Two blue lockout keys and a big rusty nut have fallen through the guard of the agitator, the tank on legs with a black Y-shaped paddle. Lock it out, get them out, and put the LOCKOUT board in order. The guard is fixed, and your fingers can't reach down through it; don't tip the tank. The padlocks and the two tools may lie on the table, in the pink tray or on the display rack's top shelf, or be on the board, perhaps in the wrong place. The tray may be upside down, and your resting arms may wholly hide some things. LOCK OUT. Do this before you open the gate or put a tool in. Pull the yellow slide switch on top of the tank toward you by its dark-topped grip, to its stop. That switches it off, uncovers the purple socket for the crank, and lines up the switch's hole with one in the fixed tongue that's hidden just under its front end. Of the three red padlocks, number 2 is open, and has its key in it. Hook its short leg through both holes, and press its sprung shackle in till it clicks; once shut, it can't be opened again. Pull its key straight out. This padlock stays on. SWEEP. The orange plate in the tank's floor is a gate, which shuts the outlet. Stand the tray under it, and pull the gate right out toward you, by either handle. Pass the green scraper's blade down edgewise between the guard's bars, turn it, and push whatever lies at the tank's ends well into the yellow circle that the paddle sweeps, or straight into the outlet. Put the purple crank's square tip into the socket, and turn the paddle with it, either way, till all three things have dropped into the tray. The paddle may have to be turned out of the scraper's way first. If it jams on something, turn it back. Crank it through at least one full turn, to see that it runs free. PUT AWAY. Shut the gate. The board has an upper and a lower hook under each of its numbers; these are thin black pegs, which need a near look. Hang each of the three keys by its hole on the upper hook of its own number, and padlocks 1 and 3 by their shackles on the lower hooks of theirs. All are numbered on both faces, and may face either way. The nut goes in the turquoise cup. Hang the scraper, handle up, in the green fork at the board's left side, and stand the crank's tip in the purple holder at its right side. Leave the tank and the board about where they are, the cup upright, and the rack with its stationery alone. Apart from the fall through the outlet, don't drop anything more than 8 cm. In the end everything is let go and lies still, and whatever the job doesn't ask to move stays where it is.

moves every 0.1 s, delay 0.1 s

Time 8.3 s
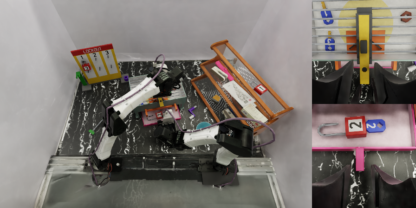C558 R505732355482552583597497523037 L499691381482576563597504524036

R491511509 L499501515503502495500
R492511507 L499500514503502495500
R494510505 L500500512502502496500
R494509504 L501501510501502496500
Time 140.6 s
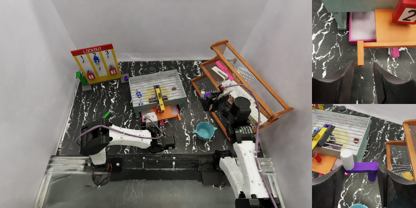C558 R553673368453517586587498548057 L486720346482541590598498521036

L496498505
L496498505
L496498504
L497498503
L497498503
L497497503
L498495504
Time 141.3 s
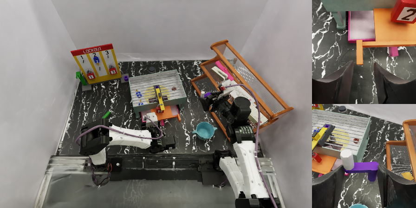C558 R553673368453517586587498548057 L485720346481541589598498522036

L499492501
L500489498
L501485495
L503483493
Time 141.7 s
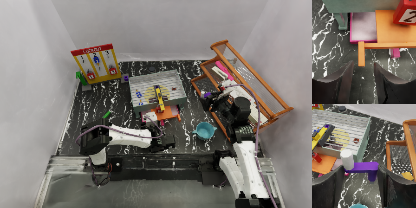C558 R553673368453517586587498548057 L485719346480541589597499523036

L499480490499501499500
L497477487498503499500
L487476488493506501500
L479476491488509501500
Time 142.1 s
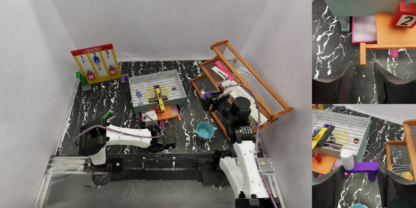C558 R553673368453517586587498548057 L484713345480541589598499522036

L474482494484512503500
L469491497481514506500
L472501501480515508500
L477507502479517509500
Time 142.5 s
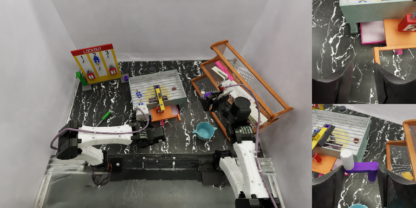C558 R553673368453517586587498548057 L473705345487552584599501515036

L480510504479519508500
L482512506478520506500
L483514509478521505500
L485515511478522504500
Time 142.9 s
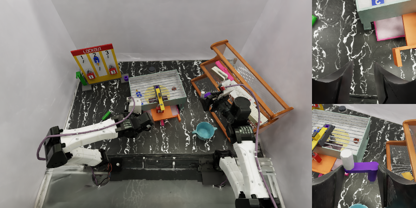C558 R553673368453517586587498548057 L463704349489567574599509506036

L485519513478524503500
L486520515478525502500
L485522518479526501500
L485522520480526500500
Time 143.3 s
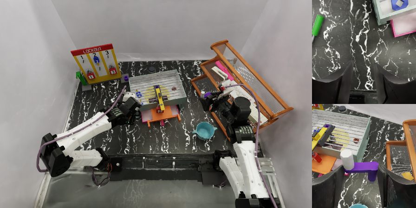C558 R553673368453517586587498548057 L451708354492581558599514493036

L496518516485523498500
L496516518487523497500
L495513522488522496500
L495509524490520495500
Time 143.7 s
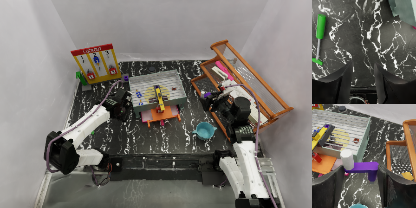C558 R553673368453517586587498548057 L443714358496591542596514477036

L488511527490518496500
L486512524490520496500
L484512523490519496500
L479514522489518497500
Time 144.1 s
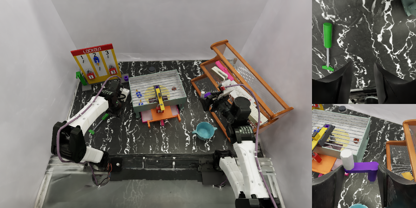C558 R553673368453517586587498548057 L435718365499595531594512468036

L476514520488518497500
L477513519489518497500
L485510514492516496500
L489509511493514496500
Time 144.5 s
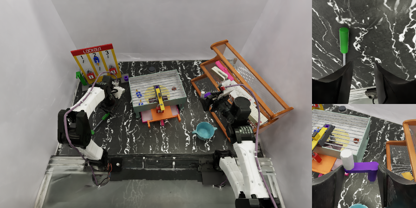C558 R553673368453517586587498548057 L424722370499598518590508458036

L491507509494513496500
L491506510495511496500
L491507509496509495500
L494506507497508495500
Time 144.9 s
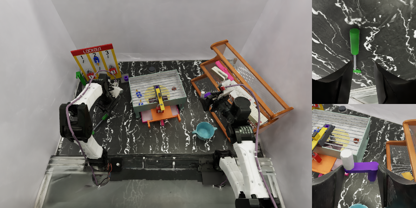C558 R553673368453517586587498548057 L418723372500599512587507451036

L498506507497508495500
L500505507497507495500
L501505508498507495500
L500505507498506495500
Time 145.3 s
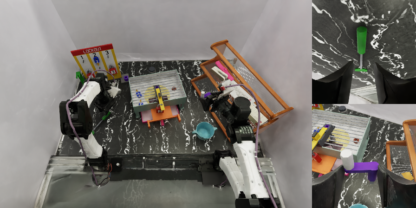C558 R553673368453517586587498548057 L415724373500600509585505448036

L500505507498505495500
L503505506499505495500
L505504505499504495500
L507504504500504495500
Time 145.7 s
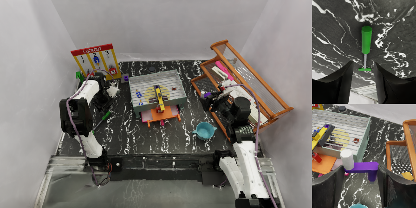C558 R553673368453517586587498548057 L413724374500600507584504446036

L508503504500503495500
L508503505501503495500
L508503505501503495500
L507503505501502495500
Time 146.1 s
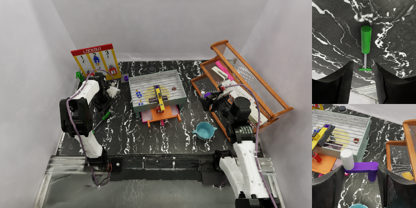C558 R553673368453517586587498548057 L414725374501600506583503445036

L506502505501501496500
L504501504
L502500503
hold
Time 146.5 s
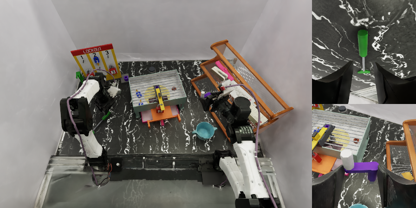C558 R553673368453517586587498548057 L415725375505600506583499444036

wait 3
L499510501
L500519502
L500523501
L500527498
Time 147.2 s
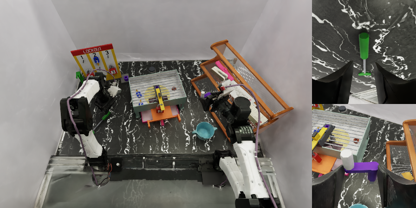C558 R553673368453517586587498548057 L415728376505600508583501444036

L501525496
L501522497
L501519497
L501518496
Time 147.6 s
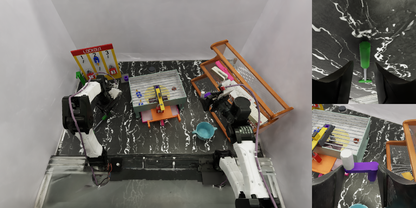C558 R553673368453517586587498548057 L415733376505600508583500444036

L501515495
L501515494
L501515494
L501515494
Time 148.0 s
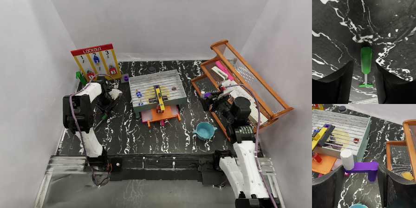C558 R553673368453517586587498548057 L415735377505600509583501444036

L501513493
L501511492
L501508492
L501508492
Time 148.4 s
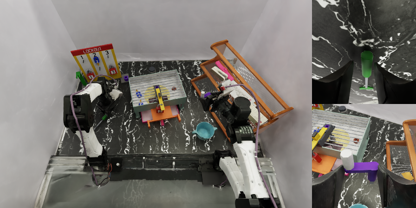C558 R553673368453517586587498548057 L415737377505599509583501444036

L500508491
L500507491
L500506492
L500504496
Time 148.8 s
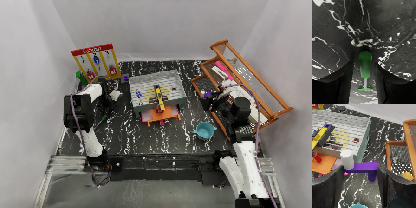C558 R553673368453517586587498548057 L415738376505600507583500444036

L500502498
hold
hold
hold
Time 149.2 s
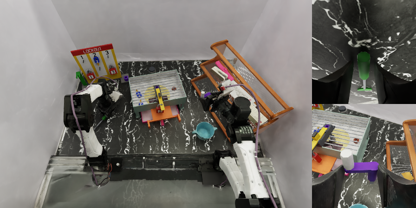C558 R553673368453517586587498548057 L415739375505600506583500444036

L500499501500500500464
L500499501500500500464
L500499500500500500475
L499499501500500500483
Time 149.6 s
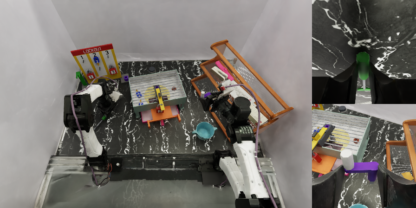C558 R553673368453517586587498548057 L415739375505600506583499444018

L500499501500500500483
L500499501500500501483
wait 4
R511495501500506500490 L499485501
R522490502500512500490 L500470501
R531486502500516500490 L505458504504501503490
R536483502500519500490 L511449505508501506490
R530486502499516500490 L513453502509502506490
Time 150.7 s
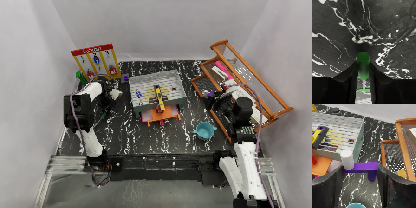C558 R559670369462516591592496539057 L416732377503600508583502444018

R528490501498516501490 L518452504512502508490
R528492501498516501490 L519453506514501509490
R528492502498516501490 L519456507514500510490
R522494501498512501490 L521454510517499509490
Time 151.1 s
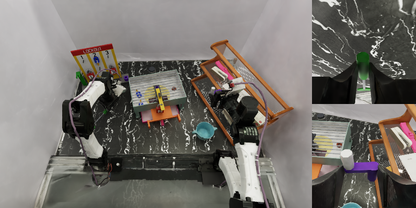C558 R566667370474516595596496527057 L423721379496598519580514442018

R514496501498508501490 L520452512518498509490
R508500501498505501490 L519452513519498509490
R505502501497504501490 L521450515520497508490
R505502501498503502490 L522450515521497507490
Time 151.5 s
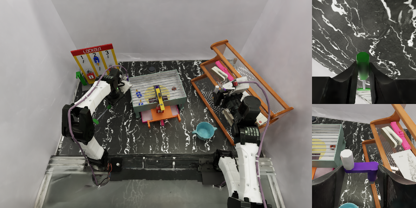C558 R568666370478516596597496523057 L431710382490594532577528443018

R504501500498503502490 L522450515521496507490
R503500500498502501490 L513460511517496505490
R502500500 L513459511517496504490
L514458512518496504490
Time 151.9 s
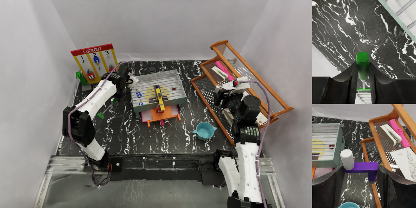C558 R569666370480517596598497521057 L439701385485588545576539448018

L520451515521496504490
L517458513518497502490
L517460513518496501490
L516461514518495501490
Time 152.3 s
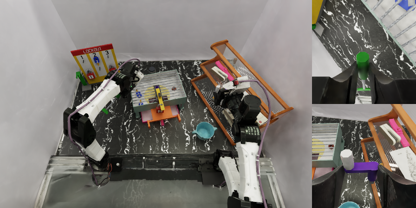C558 R569666370481518596598497520057 L446692388483581556575547454018

L522456517521495501490
L520463514518497501490
L520466515517496501490
L520466518518495500490
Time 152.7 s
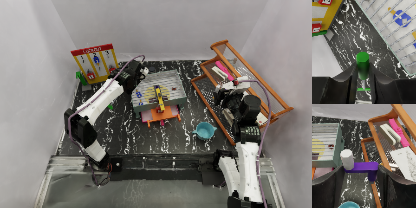C558 R569666370481518596598497520057 L453684390483573566576553461018

L527460522522494499490
L532457522524495497490
L533455522525494495490
L532455523525494494490
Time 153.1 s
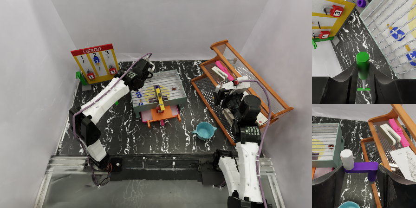C558 R569666370481518596598497520057 L462676394482563576576558470018

L533456524525493492490
L534457523525493491490
L533459521524493491490
L535459520525493489490
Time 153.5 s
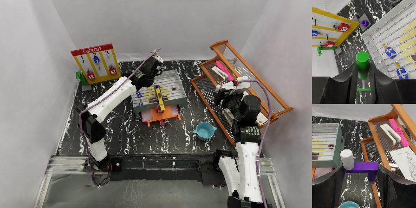C558 R569666370481518596598497520057 L473669399483550585580558482018

L536459520525493488490
L533461518524493487490
L535462518524493485490
L537462517525492484490
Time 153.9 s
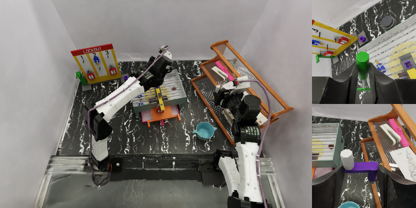C558 R569666370481518596598497520057 L484664404485537591584554492018

L533465515522493484490
L536466514523493482490
L538468513523493481490
L530469511521493482490
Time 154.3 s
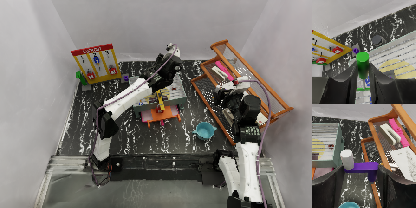C558 R569666370481518596598497520057 L496661407485525596589545502018

L535472510521493479490
L537475508521493477490
L530474507518494479490
L534479505518494477490
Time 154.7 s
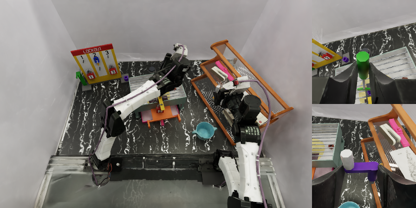C558 R569666370481518596598497520057 L508661410484513598594532511018

L532482504517495477490
L526481503516495479490
L524485501514495480490
L520486500513496481490
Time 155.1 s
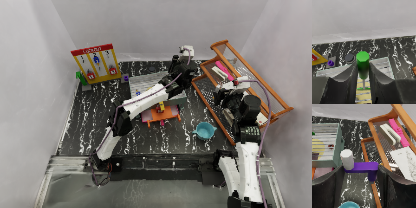C558 R569666370481518596598497520057 L517663412484506598597520515018

L518485500512496481490
L515485499511496483490
L510488499509497486490
L506490499507498488490
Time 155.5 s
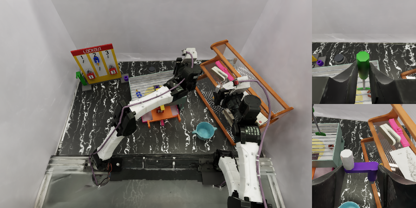C558 R569666370481518596598497520057 L522665412482501598598509518018

L502491498506498490490
L501495498505498492490
L501500498504499494490
L502502497503499495490
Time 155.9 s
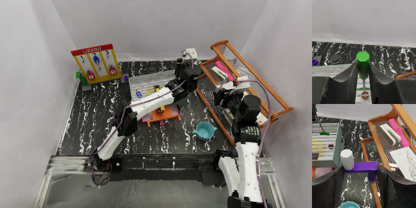C558 R569666370481518596598497520057 L523665412480500598598504520018

L501498497503499495490
L501493497504499495490
L501492497504500495490
L501493497503500495490
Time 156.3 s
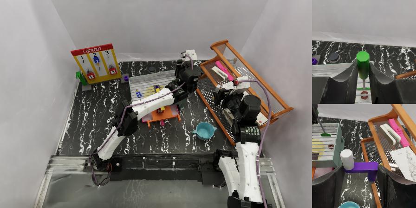C558 R569666370481518596598497520057 L523666413480499598598502520018

L501493497502500496490
L500491496502500496490
L500491497502500497490
L500492497502500497490
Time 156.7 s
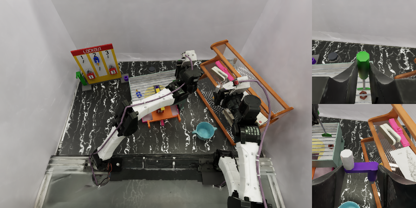C558 R569666370481518596598497520057 L524667412480499598598501520018

L499492498502500498490
L498494499
L497495499
L497494499
